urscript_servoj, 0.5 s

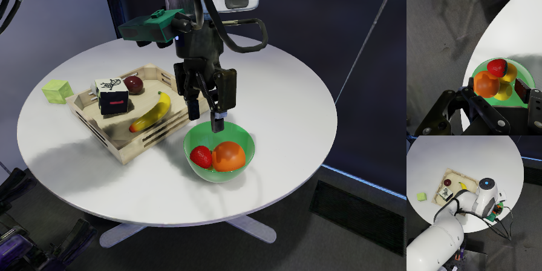R joints 3 27 -26 -114 -8 131 6, 514 -275 168, -23 -24 -94, 33 89 -30, 70. Camera 246 -438 444, 60 38 -70, 54 -84 1
servoj([0.0441, 0.4687, -0.4566, -1.9881, -0.1397, 2.2889, 0.1072])
rq_move(53)

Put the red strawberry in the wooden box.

servoj([0.0289, 0.5031, -0.4467, -2.0256, -0.1269, 2.3654, 0.1167])
rq_move(52)
